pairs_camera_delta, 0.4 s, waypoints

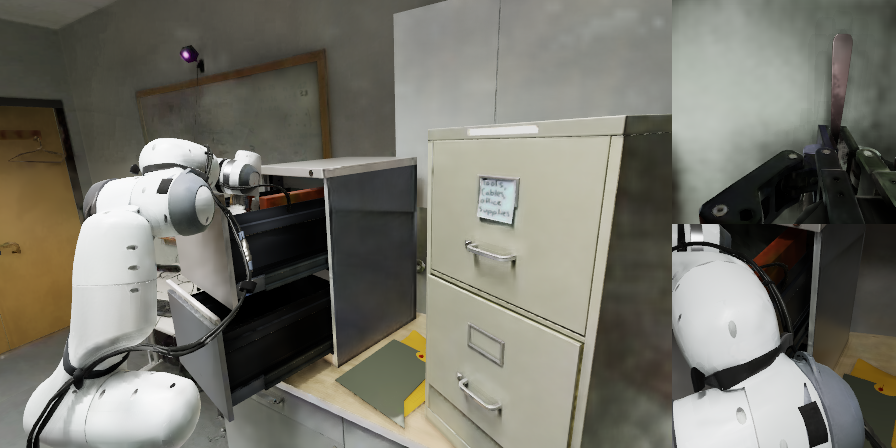R -315 119 1123, -13 98 14, -86 -18 47, 6. Camera 760, -5 -97 -24

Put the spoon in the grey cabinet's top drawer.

position x=-3 y=+1 z=+0 rotation rx=+1.0 ry=-0.4 rz=+0.9 grip=-6
